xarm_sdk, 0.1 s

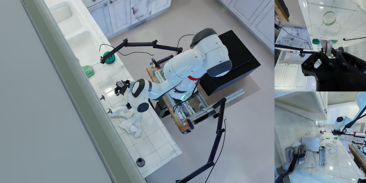R 395 -184 194, 8 -80 -60, 99 15 -7, 42. Camera 523 327 1351, -17 -33 -93, -89 46 0
arm.set_servo_cartesian([394.8, -184.1, 194.1, -173.8, 52.9, 103.7])
arm.set_gripper_position(402)

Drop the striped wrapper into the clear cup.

arm.set_servo_cartesian([404.5, -179.8, 195.1, -177.3, 53.2, 101.8])
arm.set_gripper_position(8)
